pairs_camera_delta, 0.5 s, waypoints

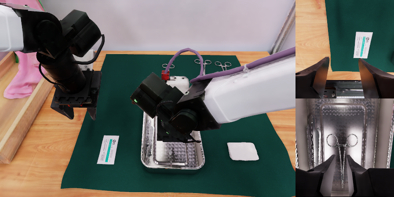R 61 96 539, 2 10 99, 100 1 -2, 22. L -167 39 500, 2 47 88, 100 1 -3, 55. Camera 494, -1 -71 -70

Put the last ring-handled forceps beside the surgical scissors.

R: position x=+1 y=+17 z=+16 rotation rx=-0.8 ry=+0.6 rz=-0.8 grip=-1 | L: grip=+1
